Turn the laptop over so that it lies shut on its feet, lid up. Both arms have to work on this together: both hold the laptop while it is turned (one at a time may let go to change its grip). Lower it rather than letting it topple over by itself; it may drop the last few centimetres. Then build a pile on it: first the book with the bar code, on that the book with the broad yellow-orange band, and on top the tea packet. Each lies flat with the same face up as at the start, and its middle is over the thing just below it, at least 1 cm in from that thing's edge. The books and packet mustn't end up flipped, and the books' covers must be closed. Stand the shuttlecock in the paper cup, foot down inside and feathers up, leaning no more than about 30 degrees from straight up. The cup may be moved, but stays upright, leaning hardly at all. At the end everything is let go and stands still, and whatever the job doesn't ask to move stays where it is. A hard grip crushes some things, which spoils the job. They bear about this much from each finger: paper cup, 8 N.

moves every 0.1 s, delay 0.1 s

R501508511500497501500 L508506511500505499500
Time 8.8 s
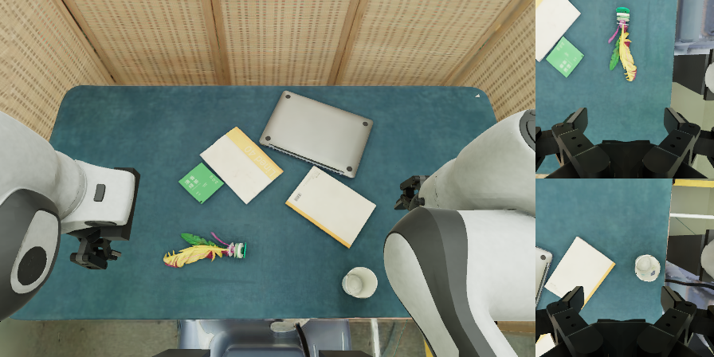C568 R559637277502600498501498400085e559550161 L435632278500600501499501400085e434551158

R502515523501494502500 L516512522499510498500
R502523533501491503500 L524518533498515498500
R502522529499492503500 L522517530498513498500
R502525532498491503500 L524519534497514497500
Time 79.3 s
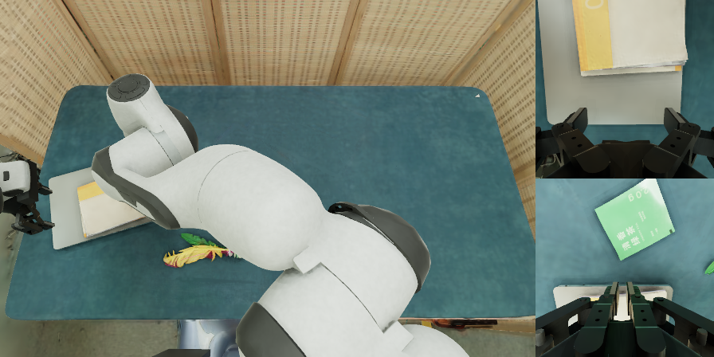C568 R431688327490599496532500405010e515583249 L360692303510599503531500405085e409555229

hold
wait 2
R514500496500505499505 L510499512500505500486
R527500492500510499505 L519499523500510501486
R539500487500515499500 L528499533501515501489
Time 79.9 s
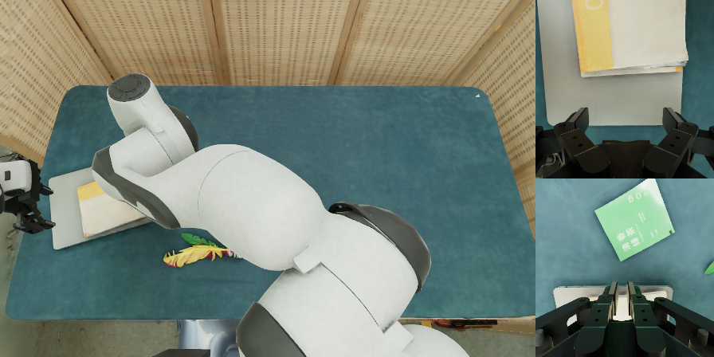C568 R433688327490599496530499405013e516582249 L361692304510599503530500405077e409555230

R542500480501518499506 L536500537501517500485
R541499474501520499506 L539501536501518500486
R539498468501520499500 L538501532500519500486
R529498473501515500500 L526501522500514500495
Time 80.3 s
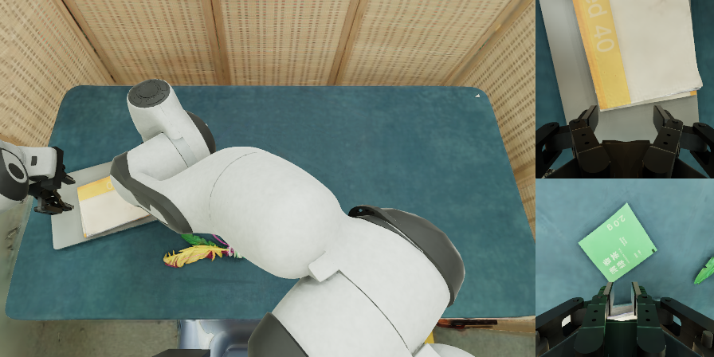C568 R443689324492600496515498401021e519575246 L372692314508600502516501401059e411556233

R527498475501515500505 L526501520500515499486
R527498477502516500505 L528500519500516499486
R529499477502518500500 L534500522500518499486
R523500481502514500500 L527500517500515499495
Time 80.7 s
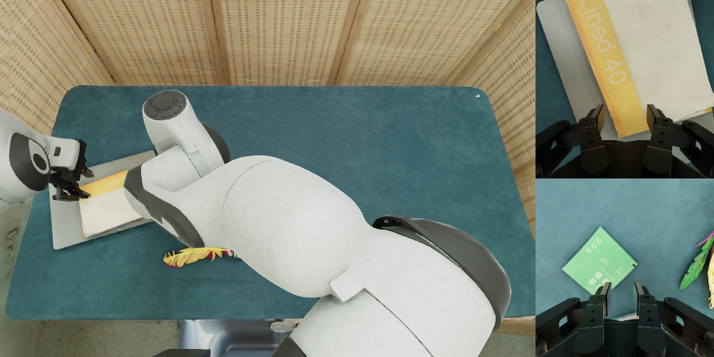C568 R451688319493600497501497400026e523569242 L381692321508600502502501400045e413557236

R521504485502514500505 L530500517499515499487
R519507489502516501505 L532500517499517499487
R520512492502518500500 L537499519499519499487
R515510494502514500500 L529499514499515499495
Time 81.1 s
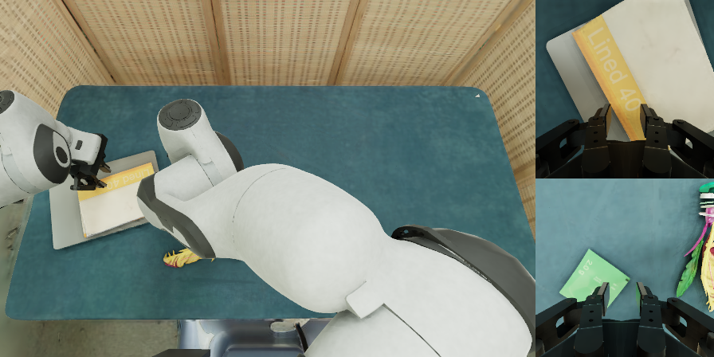C568 R457689316493600498487497401031e525565239 L391692326507600501489502401031e415557238

R511512495503514500506 L532499514499515499486
R507514497503516501506 L533499513498517499486
R507517497503518501500 L538499514498519499486
R505514497502514501500 L530499511498515499494
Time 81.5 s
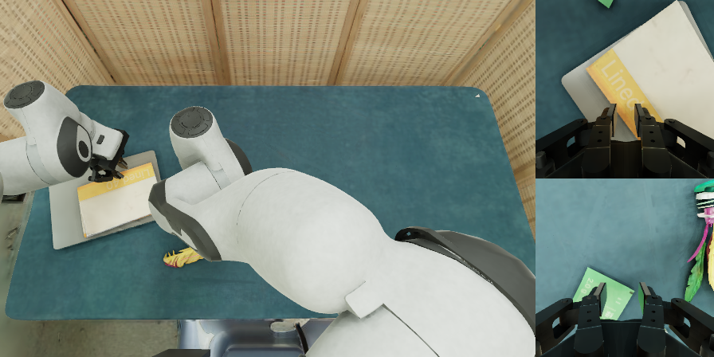C568 R462693315494600499474497404037e525565238 L401692331506600500476502403018e418558240

R504515498502514500500 L532500511498516498495
R502516500502515500500 L534502511498517498495
R501518501502517500500 L539503512498519499500
R499517501502514500500 L530502509498515499500
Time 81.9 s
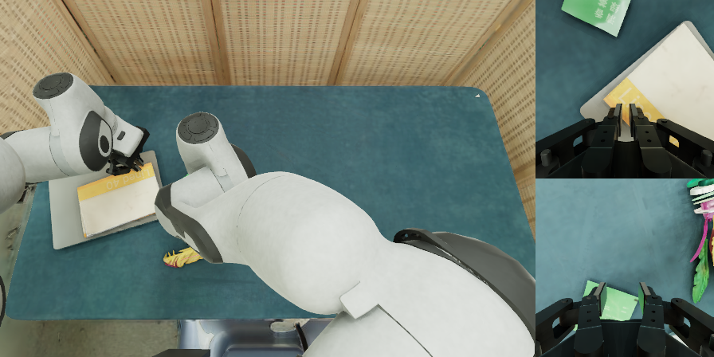C568 R464695315494600500461497408037e524565238 L412693335506600499462502407010e420559242

R499516501503514500500 L532505509498515499500
R499515501503516500500 L533509508498517499500
R499514501503517501500 L535511509498518499500
R499513501502514501500 L529510507498515498500
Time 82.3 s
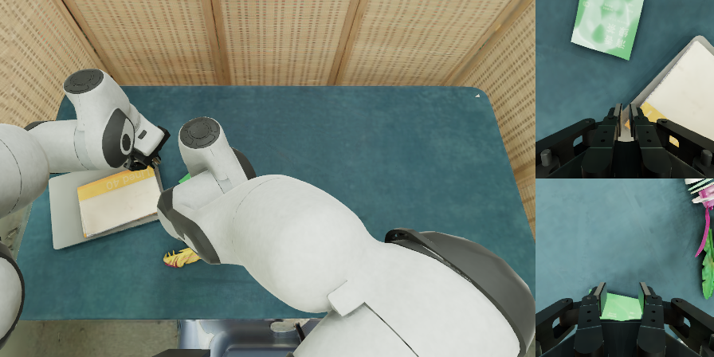C568 R465698315495600501449498414037e523566238 L422695338505600498450501413010e422561245

R499511501502512501500 L526510507498513498500
R499509501503511500500 L520510506498512499500
R498508501503510500500 L517509506498512499500
R497508500503509500500 L515508505499511499500
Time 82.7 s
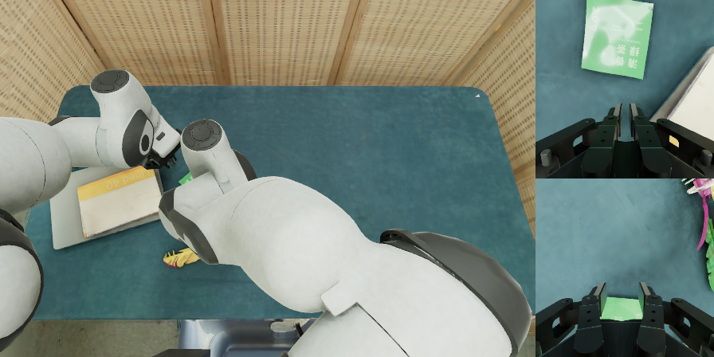C568 R465700316495600501439498420037e522567238 L431698339505600497441500419010e424563248

R497508499502508501500 L513507505499510498500
R497508499502507501500 L511505504499508498500
R498508500502506501500 L509504504499507498500
R498508500503506500500 L508503504499507499500
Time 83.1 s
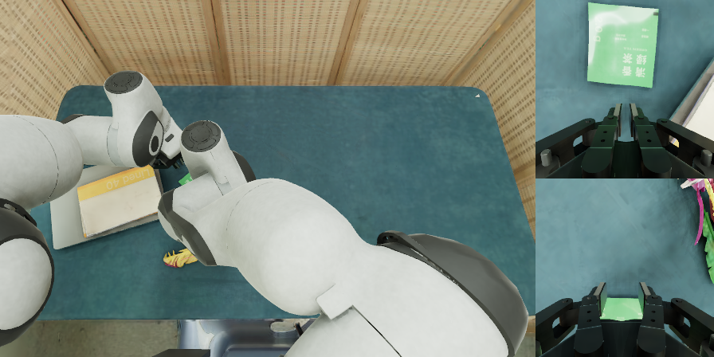C568 R465700316495600502435498424037e521567238 L435700340505600496436500423010e425565250

R498508500503506500500 L508503504499507499500
R498508500503506500500 L509503504499507499500
R497508500503504500500 L506502503499506499500
R498507500502503500500 L504501503499505498500
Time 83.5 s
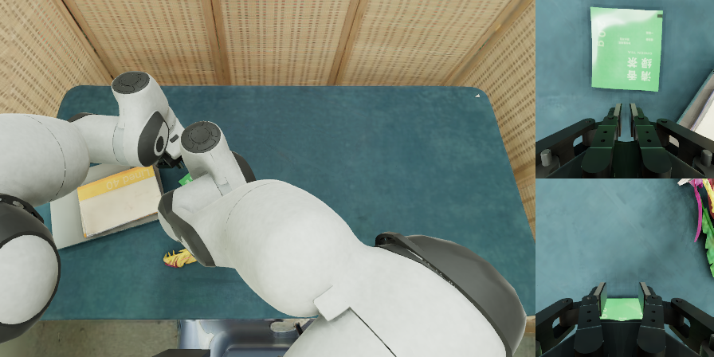C568 R465700316495600502432498427037e521567238 L438702341504600496433500426010e425566251

R498507500502502501500 L501500502499504498500
R498507500502502501500 L500499502499504498500
R498507500 L499498501499503499500
R498505499 L499498501499503499500
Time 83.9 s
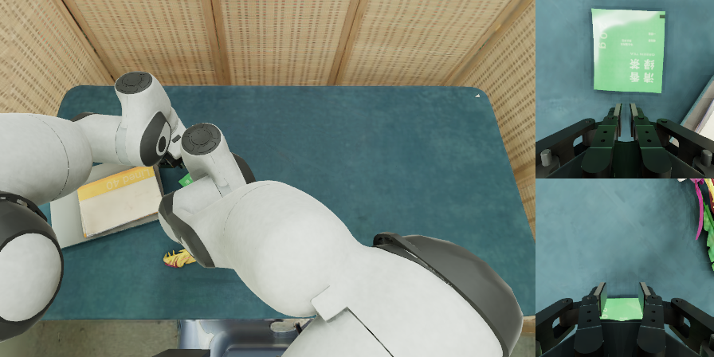C568 R465701316495600503431499428037e520567238 L438702341504600496432500426010e425566252

R499502499 L499498500499503499500
L500499500
hold
hold
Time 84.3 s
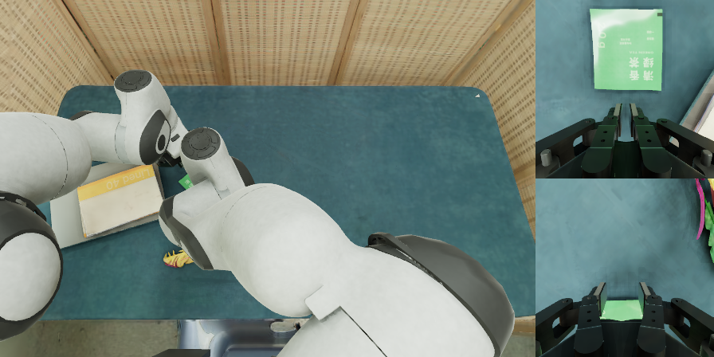C568 R464702316495600504430499429037e520568238 L438702341504600495430500428010e425567252

hold
hold
hold
hold
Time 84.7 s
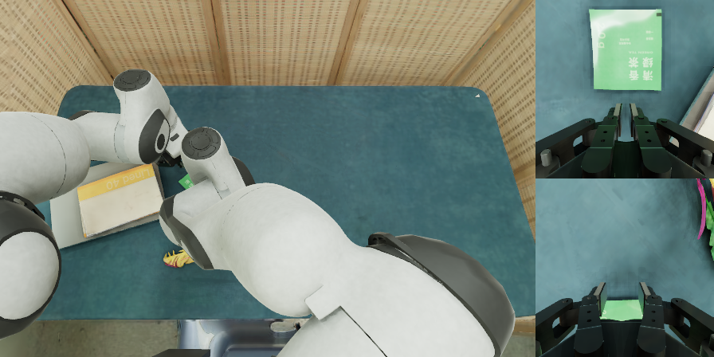C568 R465702316495600504430499429037e520568238 L438702341505600495430500429010e424567252

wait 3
R499503498 L500505497500499499500
R498509497501499500500 L501509494499498498500
R498512497 L501512494
R498515497 L501514495
R498516500 L502512497
R496516503 L502510499
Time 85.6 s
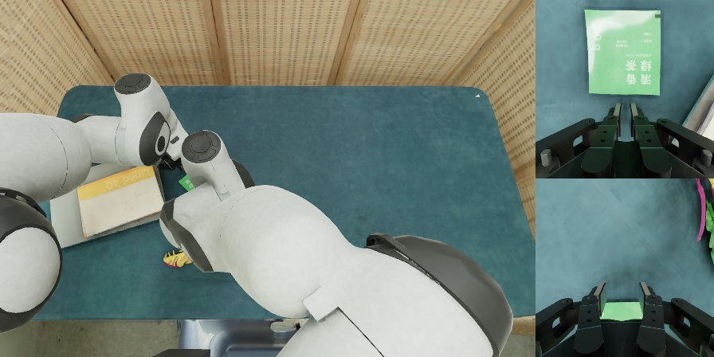C568 R465703315495600505430500428037e519568238 L438705340506600493431499428010e424568253

R496515504 L502508501
R495513504 L501507502
R493513505 L501507503
R492512506 L501508503
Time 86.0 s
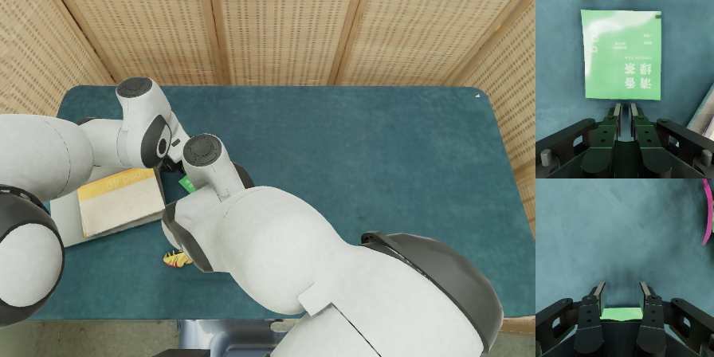C568 R465706315495600505430500428037e518569238 L438707339506599492431499428010e424569254

R491512507 L500508503
R491513507 L500509503
R491513508 L500511503
R490513508 L500512503
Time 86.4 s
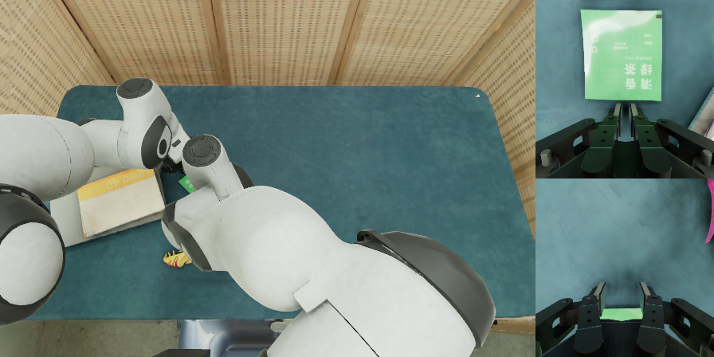C568 R464707315495600505430500428037e518570239 L439707339506599492431499428010e424569254

R490512509 L501513503
R489511509 L501514502
R489510509 L501514502
R489509509 L501514502
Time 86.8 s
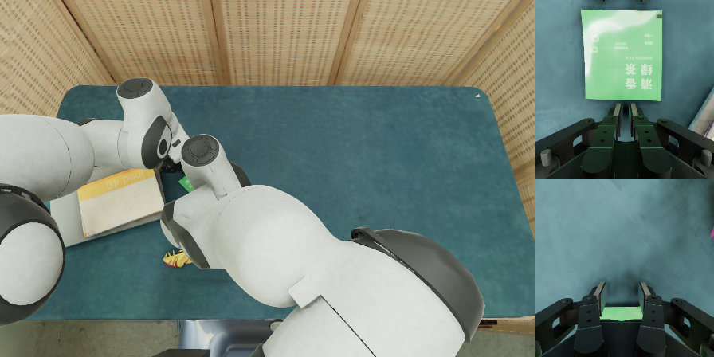C568 R463708316495600505430500428037e517571240 L439707339507599492431499428010e424569254

R490509509 L501514502
R490509509 L501514501
R490509508 L501513500
R490509508 L501513500
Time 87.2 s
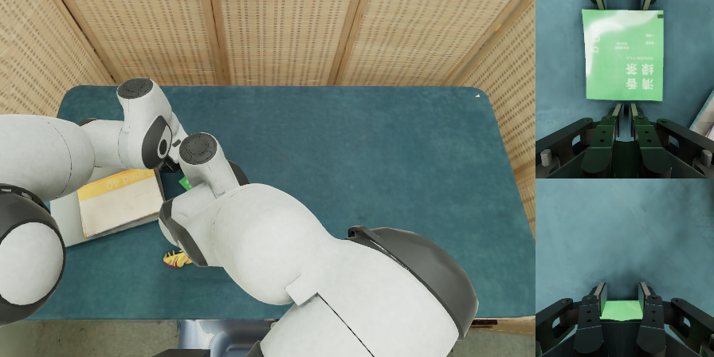C568 R462708318494600506431501428037e516572240 L439708339507599493431499428010e424569254

R490508508500500501500 L502513499
R490508508 L502512499501499499500
R490508508501500502500 L503512498500500498500
R489507509 L503511498
R488506509502500503500 L504510497499500497500
R488505510503500504500 L505509496498499496500
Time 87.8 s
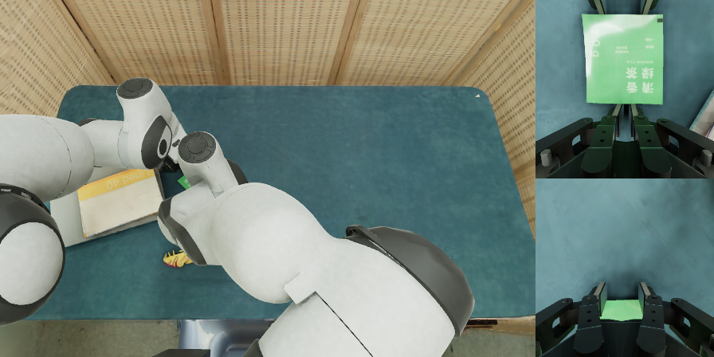C568 R461708319494600507430501428037e516573241 L439707339507599492431499428010e423569254

R488503510504500505500 L507505495497499496500
R488500510505500506500 L508502493496500495500
R489495509505499506500 L510497491495500495500
R489490509505499506500 L511492490494500495500
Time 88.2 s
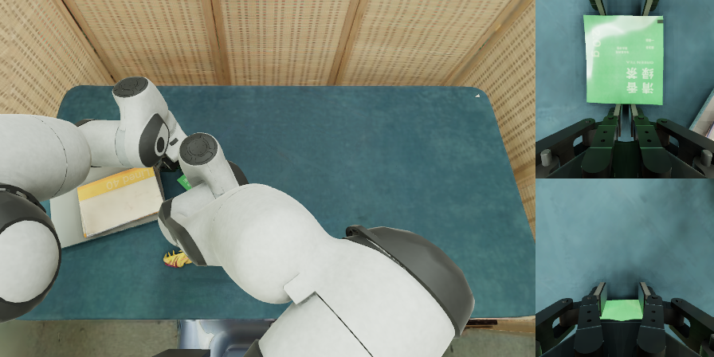C568 R460708319492599508430501429037e516573240 L438707340510599492431501428010e422570255

R490481509505499506500 L513484489495500496500
R491473509504499506500 L514478489496500496500
R491464508503499505500 L514471488496501497500
R491458507503498504500 L513464486497501498500
